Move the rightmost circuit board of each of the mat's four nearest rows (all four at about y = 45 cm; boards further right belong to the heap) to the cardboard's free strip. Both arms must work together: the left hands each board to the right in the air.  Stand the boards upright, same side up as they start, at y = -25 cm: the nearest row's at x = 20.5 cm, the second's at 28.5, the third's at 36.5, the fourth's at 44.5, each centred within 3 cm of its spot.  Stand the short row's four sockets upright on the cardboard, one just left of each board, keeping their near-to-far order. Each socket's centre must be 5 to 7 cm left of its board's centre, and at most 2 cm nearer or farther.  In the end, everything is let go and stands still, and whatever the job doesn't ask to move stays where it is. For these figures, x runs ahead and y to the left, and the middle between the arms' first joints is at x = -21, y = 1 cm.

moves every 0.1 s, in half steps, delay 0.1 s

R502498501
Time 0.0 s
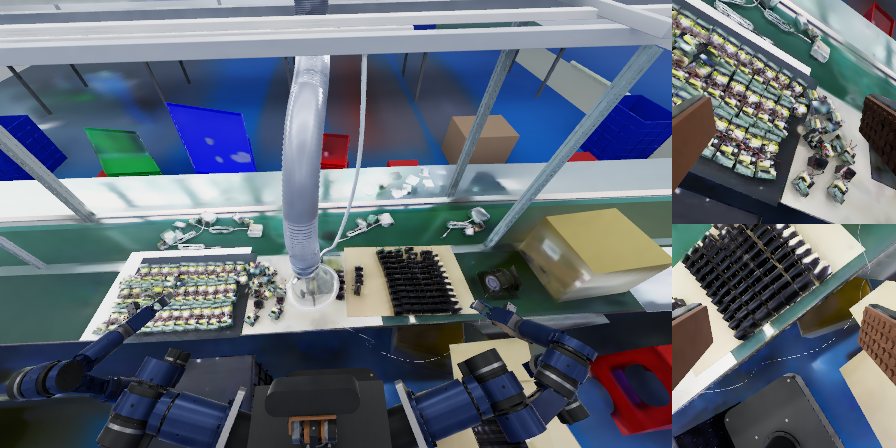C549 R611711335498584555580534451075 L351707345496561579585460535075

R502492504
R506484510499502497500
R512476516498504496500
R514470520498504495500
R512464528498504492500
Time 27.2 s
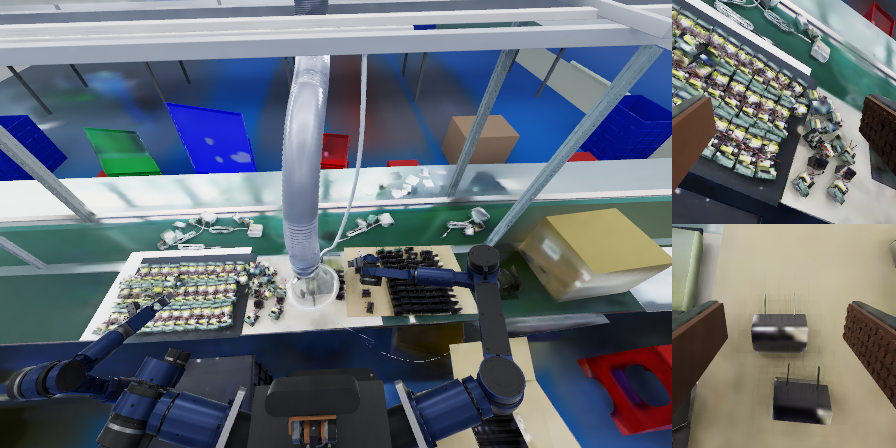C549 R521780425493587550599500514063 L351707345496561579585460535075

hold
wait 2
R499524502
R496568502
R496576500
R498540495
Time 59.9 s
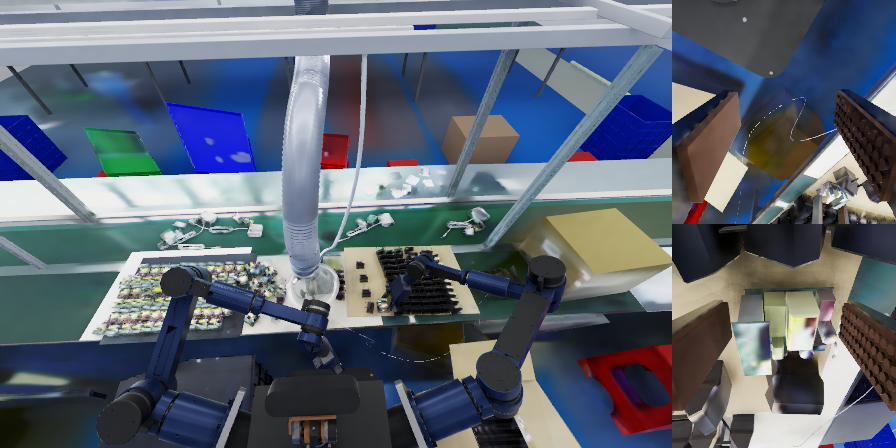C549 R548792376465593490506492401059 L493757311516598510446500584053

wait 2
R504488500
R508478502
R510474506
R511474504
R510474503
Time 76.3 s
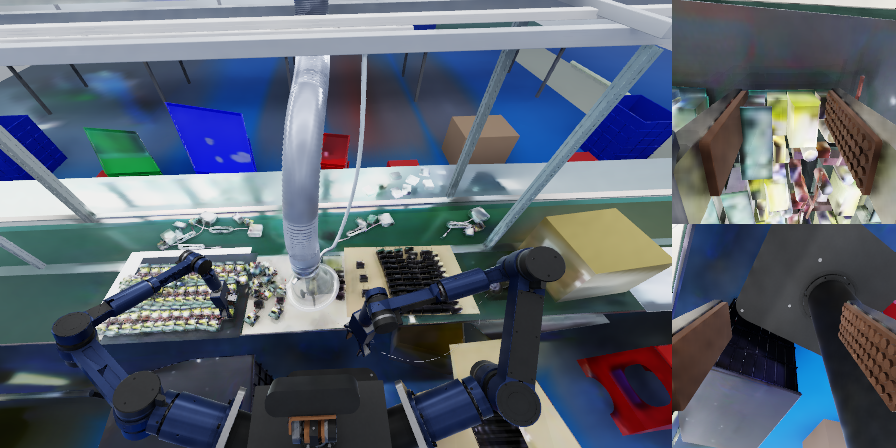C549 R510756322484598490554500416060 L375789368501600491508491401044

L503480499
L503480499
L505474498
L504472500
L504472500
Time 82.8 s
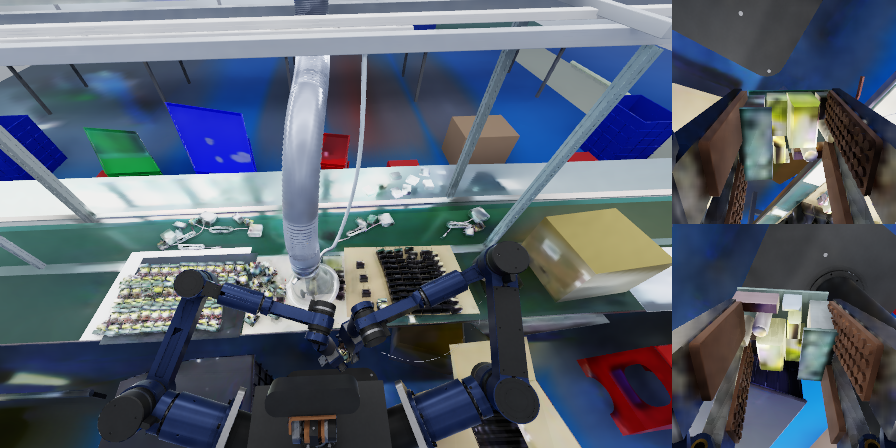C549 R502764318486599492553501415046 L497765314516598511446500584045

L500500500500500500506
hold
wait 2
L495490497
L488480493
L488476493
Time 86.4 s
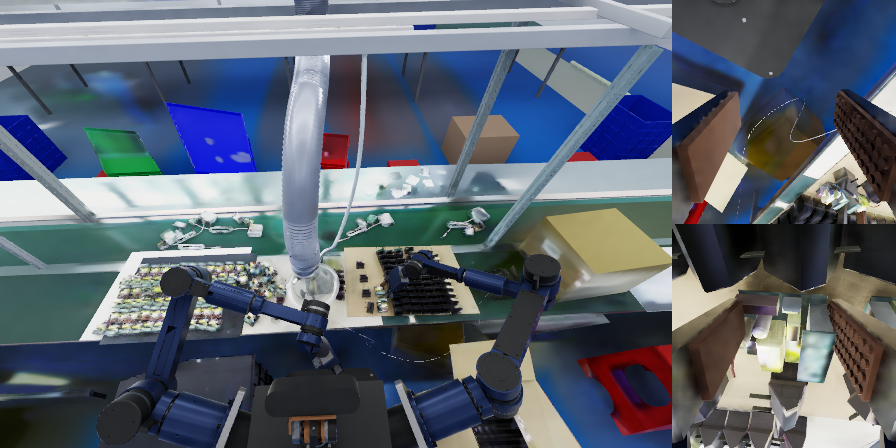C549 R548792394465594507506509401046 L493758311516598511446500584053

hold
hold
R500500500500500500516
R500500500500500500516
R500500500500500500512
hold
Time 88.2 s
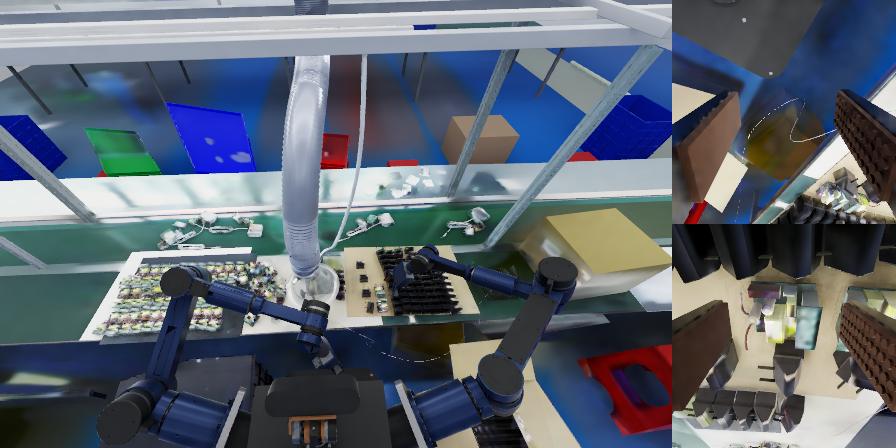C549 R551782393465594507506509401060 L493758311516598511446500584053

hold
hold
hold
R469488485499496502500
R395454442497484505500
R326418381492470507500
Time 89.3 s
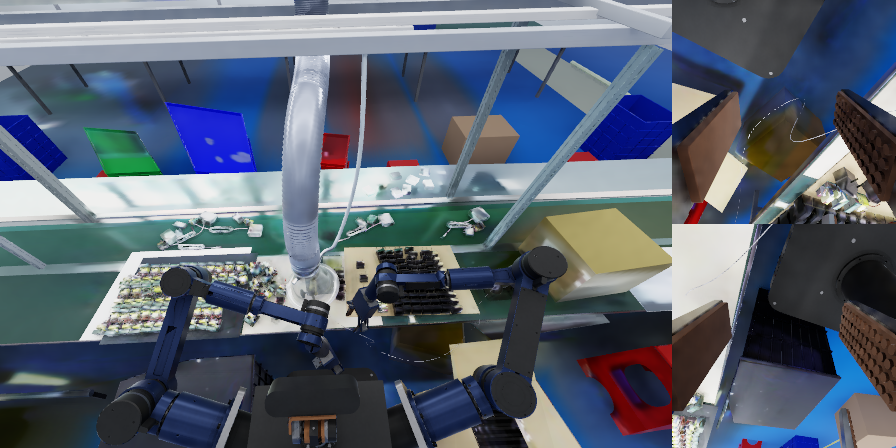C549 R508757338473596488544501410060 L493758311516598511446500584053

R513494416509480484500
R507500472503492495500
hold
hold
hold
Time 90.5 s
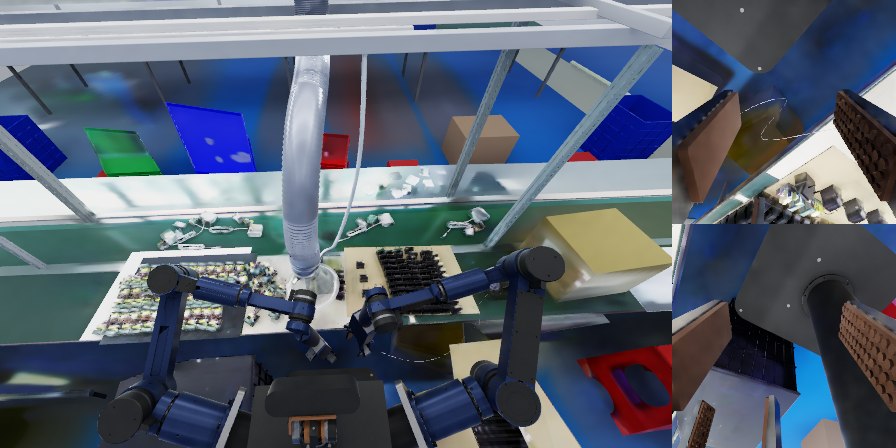C549 R510756322484598489555500416060 L484757320518598510428507569053

L409508559487440490500
L401514552487436490500
L397518543487438490500
L396520533486438492500
L400522522488442493500
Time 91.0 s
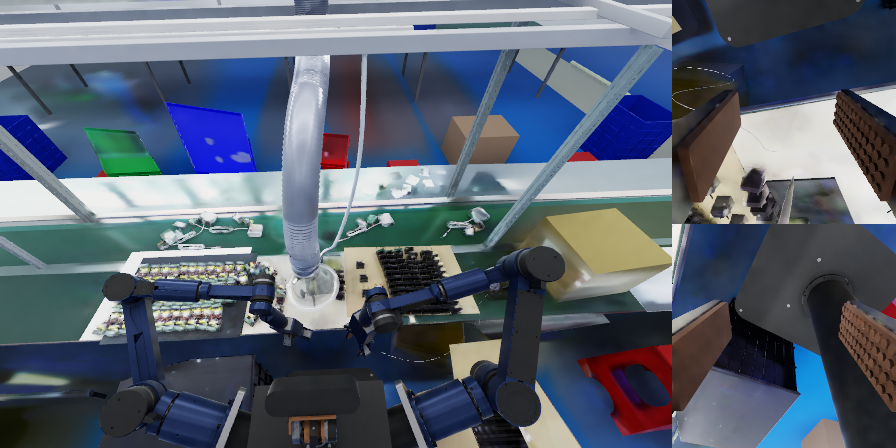C549 R510756322484598489555500416060 L462759332522597510404519522053

L411522511489450496500
L426520504492458498500
L445516503494468499500
L468508500497482498500
L487504499498494499500
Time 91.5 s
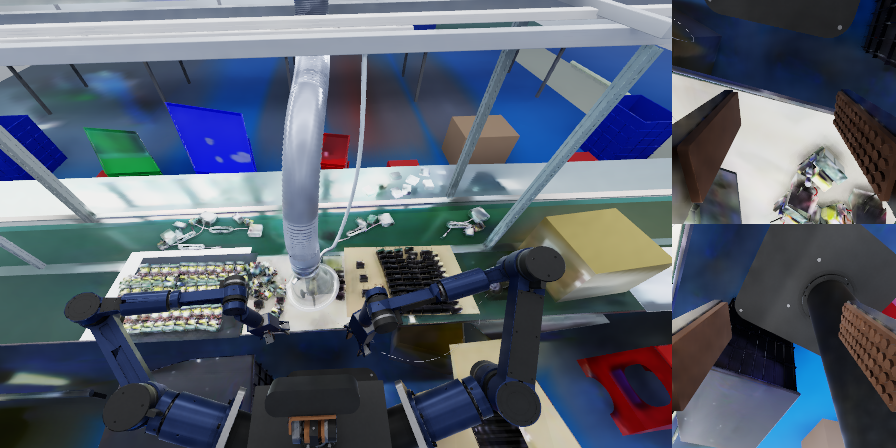C549 R510756322484598489555500416060 L440765335521597511406523475053

L497502501
hold
hold
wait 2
L494502515500492500500
L475508557496470500500
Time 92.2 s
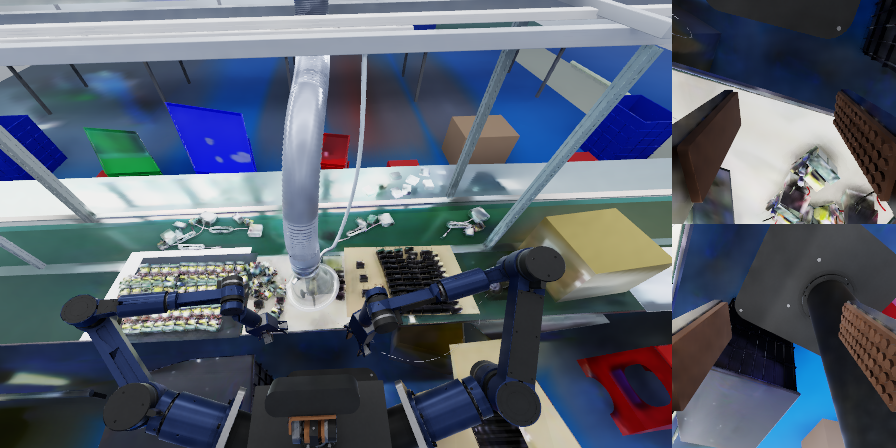C549 R510756322484598489555500416060 L439765335521597511407524473053

L444520606489442499500
L404534641486422501500
L359546650486410504500
L326556640487404506500
L302558618487406506500
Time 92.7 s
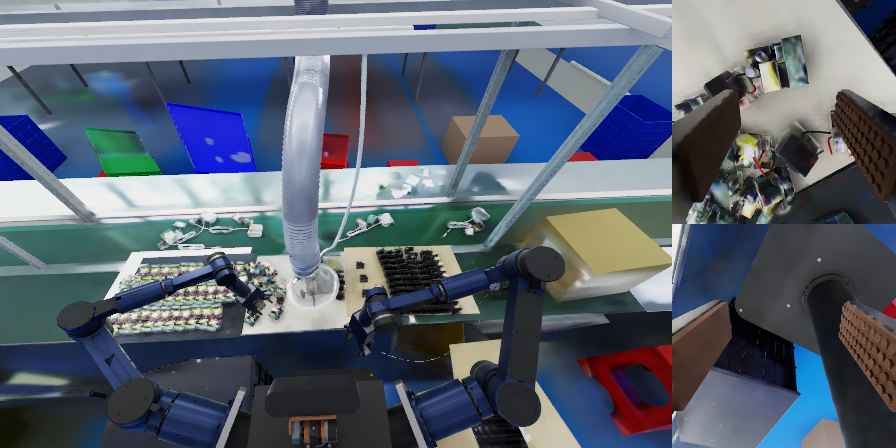C549 R510756322484598489555500416060 L414773369513598512445517418053

L305552585489418507500
L336540554492436509500
L398524525497462505500
L465510505499486502500
L494502499
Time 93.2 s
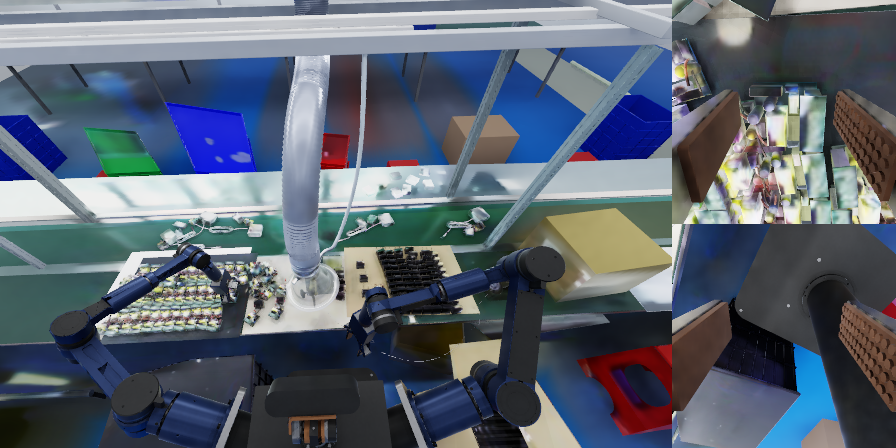C549 R510756322484598489555500416060 L374784385500600509499509400053

hold
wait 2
L500506500
L500512500
L502512501
L502510501
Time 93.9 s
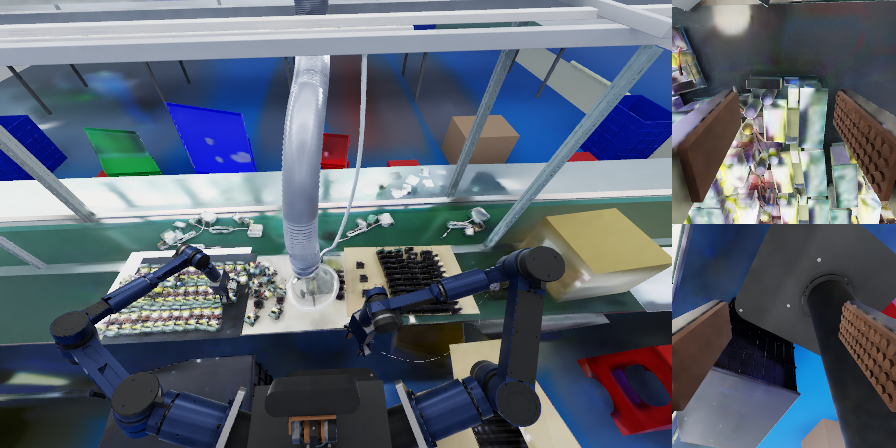C549 R510756322484598489555500416060 L373785385500600509500509400053

L501510498
L501508498
L500508500
L500508500
L500506500
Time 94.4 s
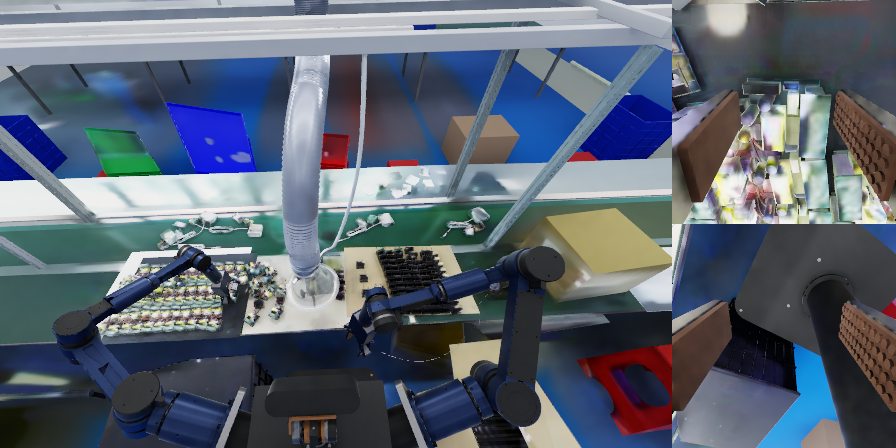C549 R510756322484598489555500416060 L374787385500600509500509400053

L500506500
L500504500
L500504500
L500504500
L500504500
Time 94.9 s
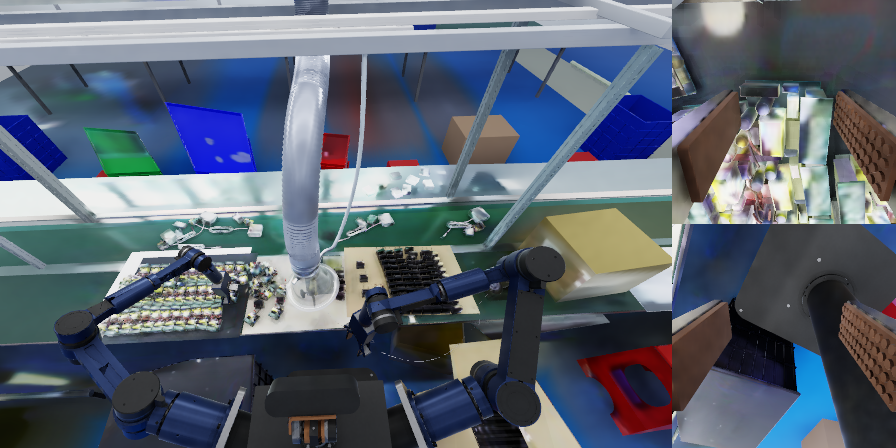C549 R510756322484598489555500416060 L374789385500600509500509400053

L500506500
L500506500
L500504500
L500504500
L500504500
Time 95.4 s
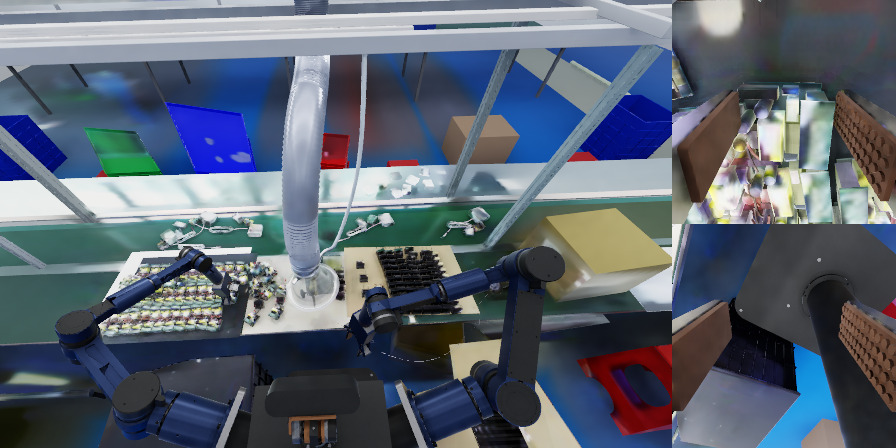C549 R510756322484598489555500416060 L374790385500600509500509400053

L500504500
L501504498
hold
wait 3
L500500500500498500495
L500500500500498500495
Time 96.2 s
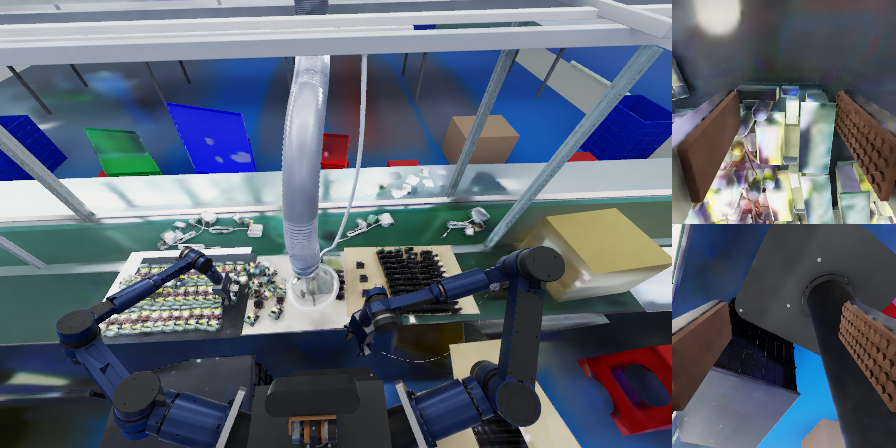C549 R510756322484598489555500416060 L374791385500600509501509400052

L500500500500500500490
L500500500500500500490
L499500502500500500490
L500500500500500500490
L500500500500500500495
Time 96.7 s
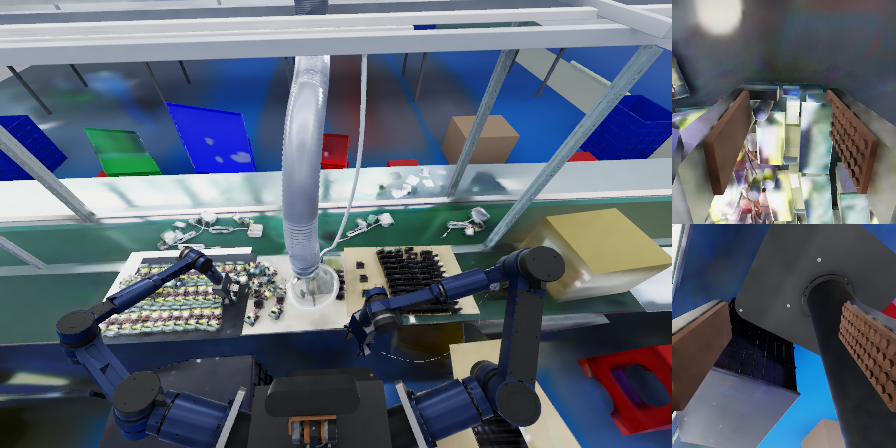C549 R510756322484598489555500416060 L374791386500600509501509400042

L500500500500500500495
L501488498500500500495
L503476499500500500505
L504472500
L504474500
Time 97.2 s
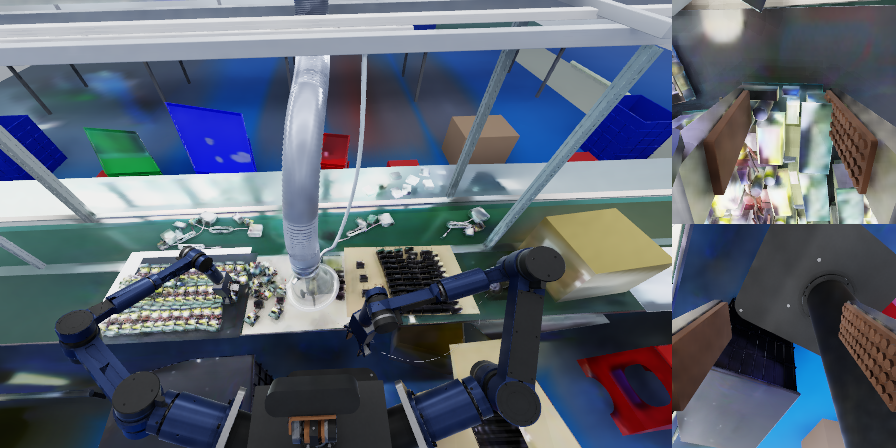C549 R510756322484598489555500416060 L375788385500600509500509400042

L504480500
L503480499
L503474499
L504472500
L505472498
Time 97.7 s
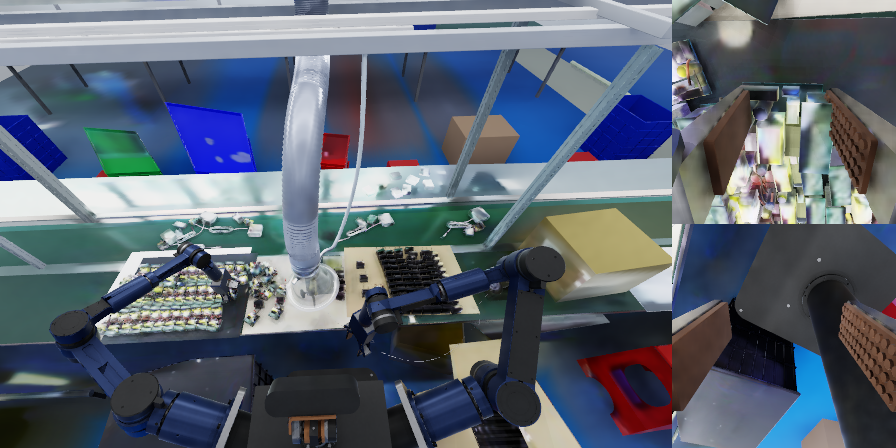C549 R510756322484598489555500416060 L376782385500600509500509400042

L503480499
L502492501
hold
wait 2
L522496494501508498500
L576486479502530497500
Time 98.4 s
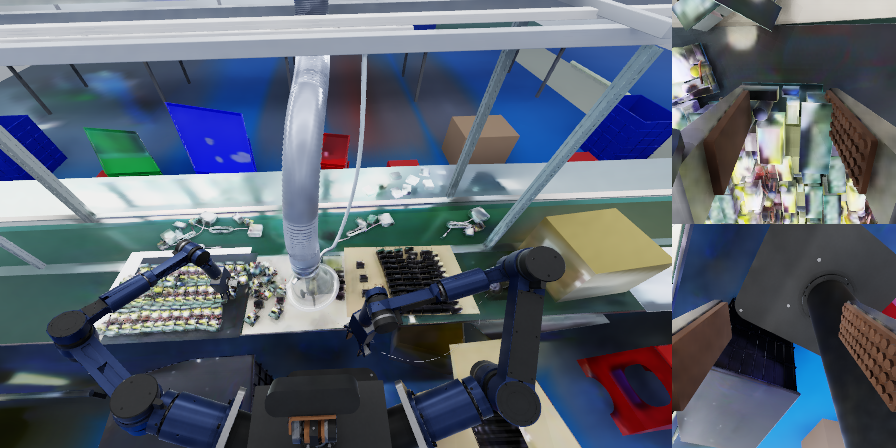C549 R510756322484598489555500416060 L377778384500600509499509400042

L639476455505556496500
L680466423507578495500
L690460392510592494500
L677460366513598498500
L645464350513594501500
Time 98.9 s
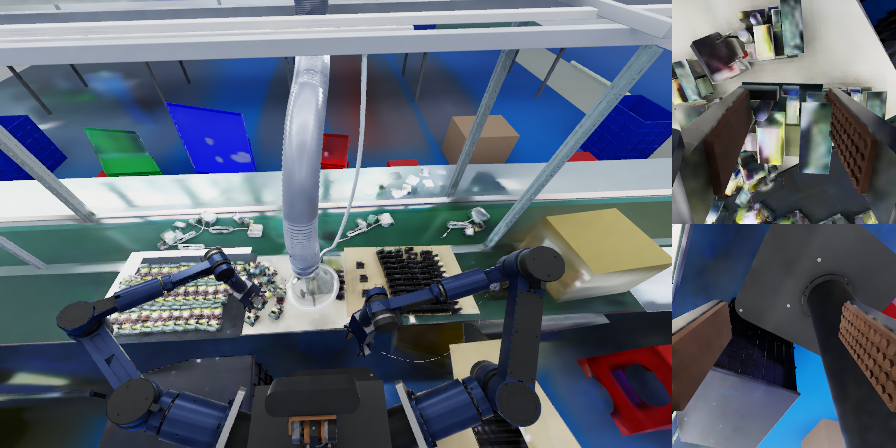C549 R510756322484598489555500416060 L417770364511599511438516423042

L606474358512584500500
L566484383511566501500
L532492428506538501500
L510498474502514501500
hold
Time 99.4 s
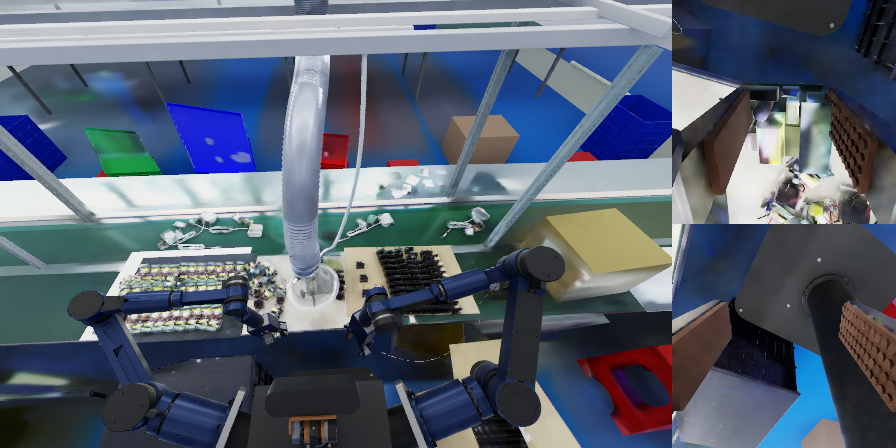C549 R510756322484598489555500416060 L438765335517598511406520472042

hold
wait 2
L506498501500502500500
L523496504502514501500
L546494503505528503500
L569492500507538504500
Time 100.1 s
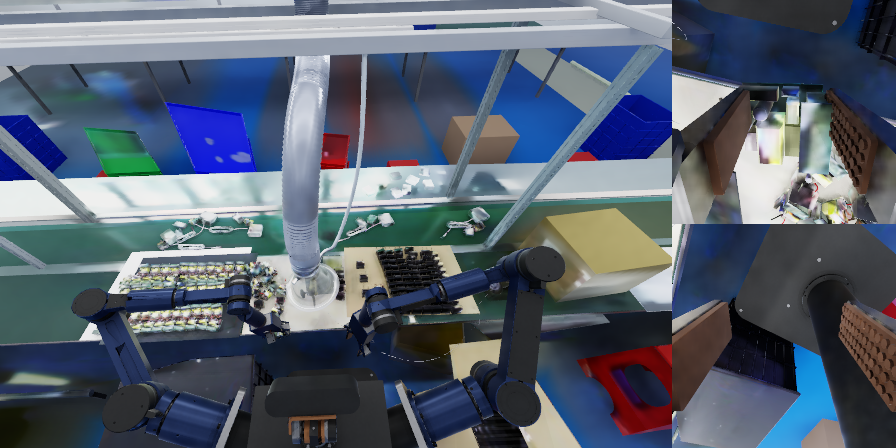C549 R510756322484598489555500416060 L442765336518598511404520481042

L585490496507550504500
L597492486509558505500
L607494478510560506500
L612496465512562507500
L609500454512564507500
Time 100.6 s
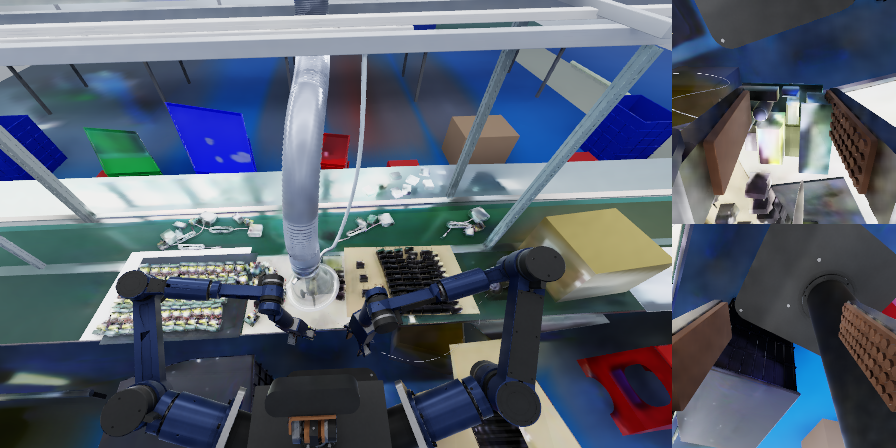C549 R510756322484598489555500416060 L467762333518598511407514533042

L602504445511562509500
L593508442509556508500
L577512442509552508500
L560512447508542507500
L544510458504530505500
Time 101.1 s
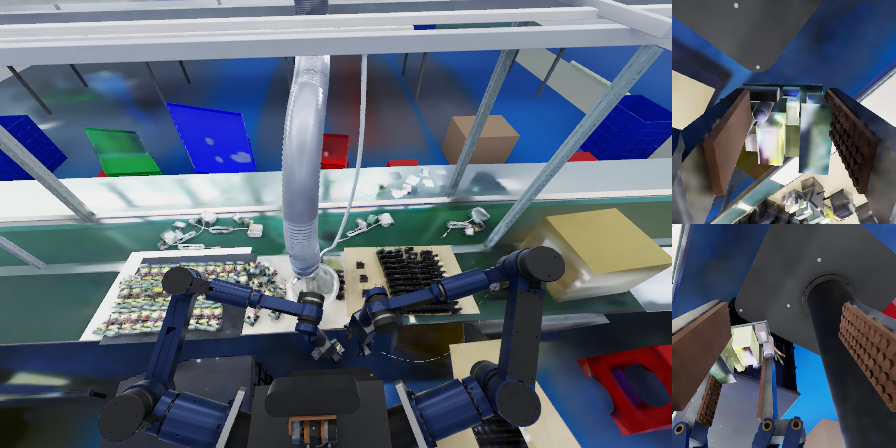C549 R510756322484598489555500416060 L492764319517598511437502577042

L525508475502518504500
L509504489502506501500
hold
hold
hold
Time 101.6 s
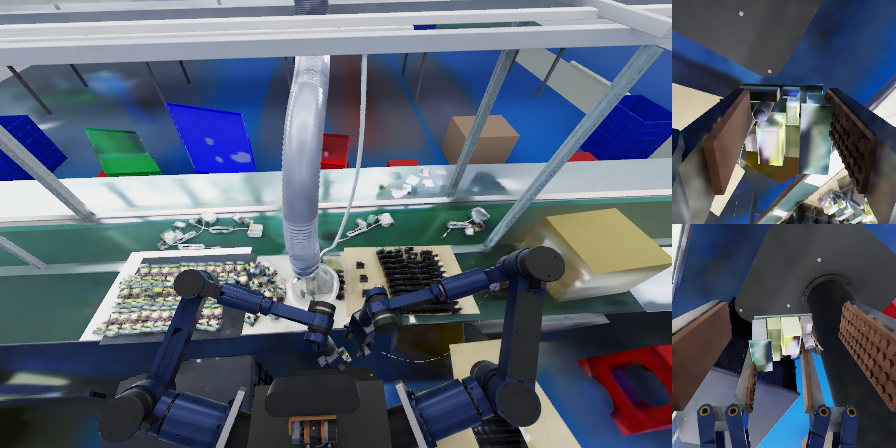C549 R510756322484598489555500416060 L497765314516598511446500584042

hold
R485522494501502498500
R454562476504500498500
R449568464
R478534474
R498508492
hold
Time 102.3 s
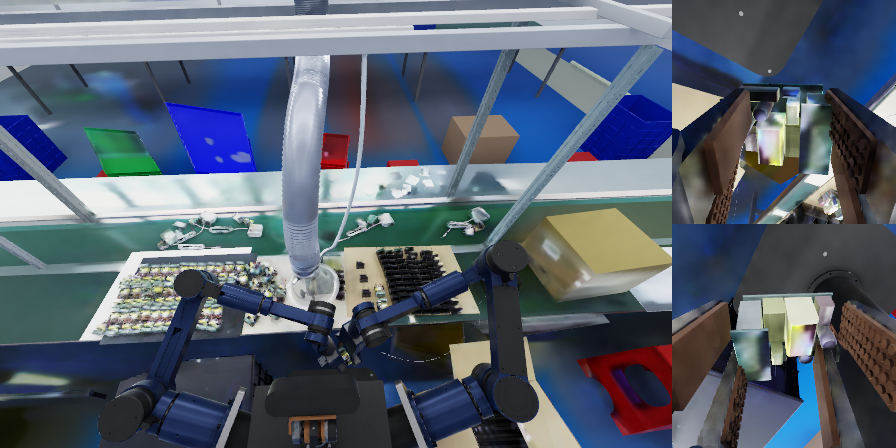C549 R502766317485599491555501416060 L497765314516598511446500584042

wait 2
R499500502502500501495
R500500500502500501495
R500500500500500500490
R500500500500500500490
R500500500500500500490
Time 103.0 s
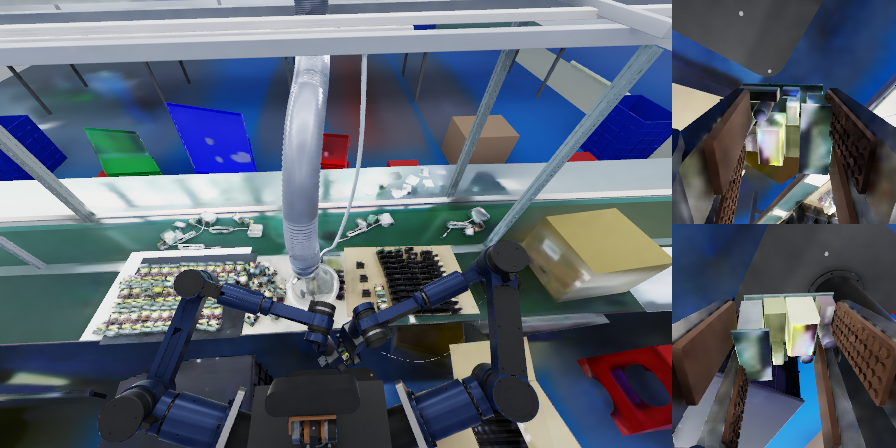C549 R502766317485598492555501416051 L497765314516598511446500584042

R499500502500500500490
R500500500500500500490
R500500500500500500495
R500500500500500500495
R500500500500500500495
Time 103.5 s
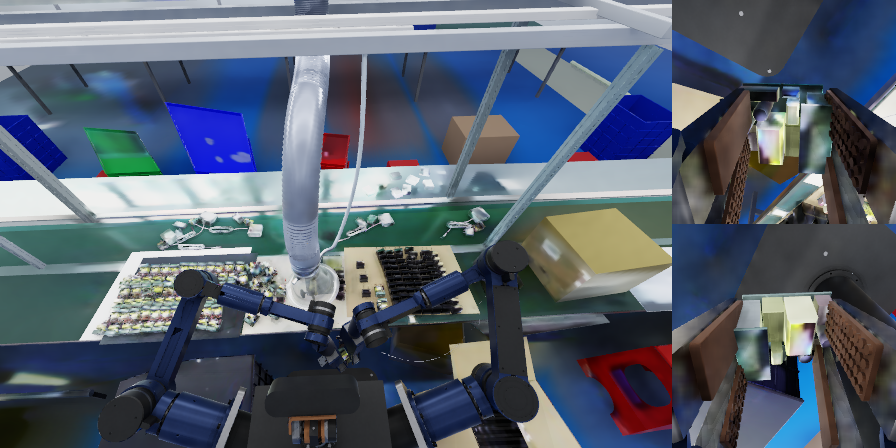C549 R502766317485598491555501416046 L496765314516598511446500584042

R500500500500500500505
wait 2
L500500500500500500514
L502500501500500500513
L500500500500500500510
hold
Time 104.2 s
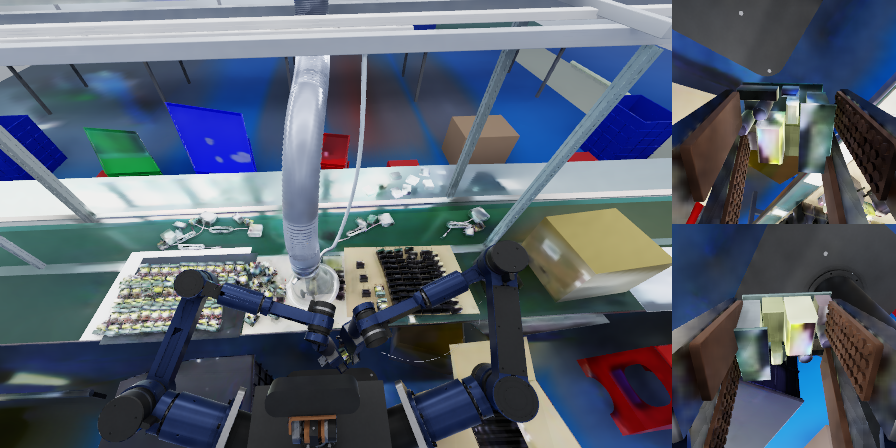C549 R502766317485598492555501416046 L497765314516598511446500584053

hold
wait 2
L495488497
L490478494
L489476496
L488476493
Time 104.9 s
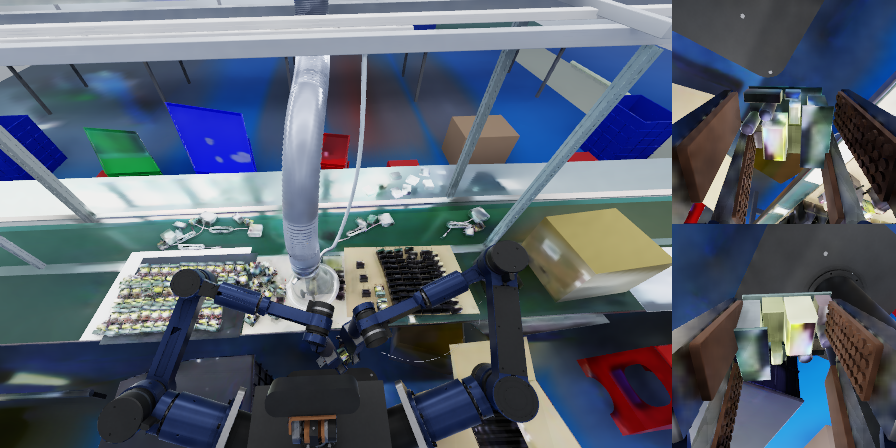C549 R502766317485598492555501416046 L495762313516598510446500584053

L488476493
L490476494
L493486496
L497496501
hold
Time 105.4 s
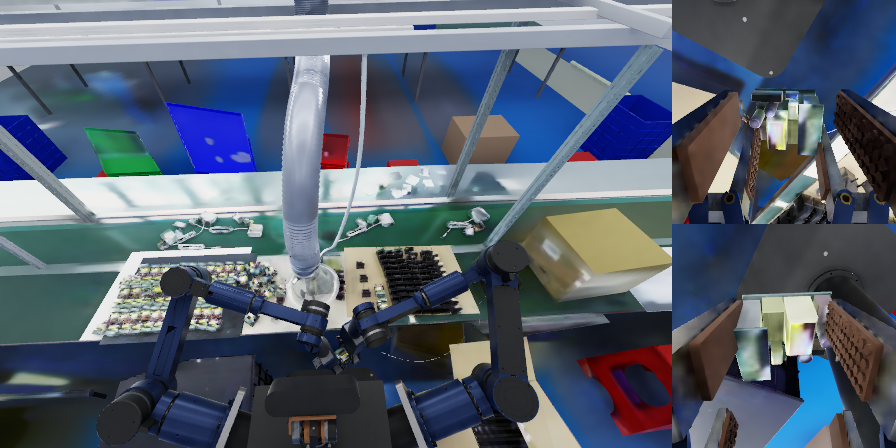C549 R502766317485598492555501416046 L493758311517598511446500584053

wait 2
R499496527497506501500
R502490593490522506500
R524492663485538510500
R561500696482546511500
R586506680485544510500
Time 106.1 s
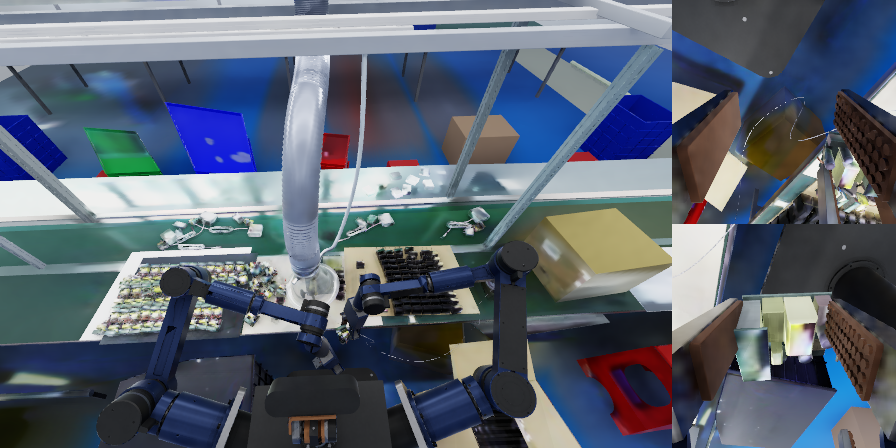C549 R505764342478597487538497408046 L493757311517598511446500584053

R572508619490532506500
R532506546496512502500
R505502507
R501500498
hold
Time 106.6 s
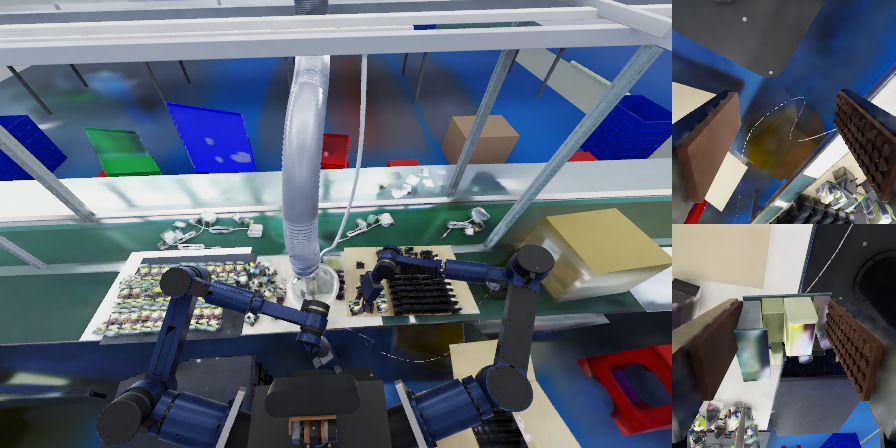C549 R516766363472595486521492403046 L493757311517598511446500584053

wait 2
R502502508
R506504533500504500500
R513510562498506499500
R522516586497506501500
R532520601498508503500
